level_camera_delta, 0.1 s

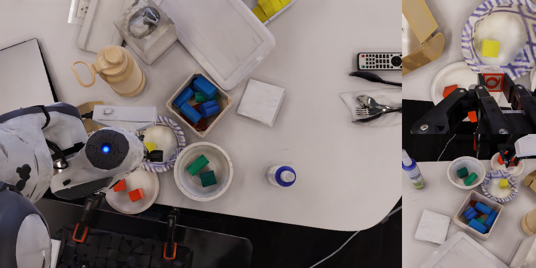R -153 1060 30, 1 100 0, 100 -1 -4, 26. Camera 1177, 0 100 8, 100 0 0

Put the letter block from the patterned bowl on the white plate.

R491505469500486501474
